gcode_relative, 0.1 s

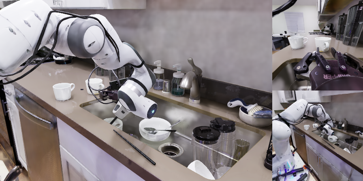R 645 390 41, 0 100 1, 100 0 0, 50. Camera 17 -544 436, 63 70 -34, 74 -67 0

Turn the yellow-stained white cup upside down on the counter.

G91 G1 X3.7 Y7.0 Z-0.5 A-0.5 B-0.1 C2.0 S50.1
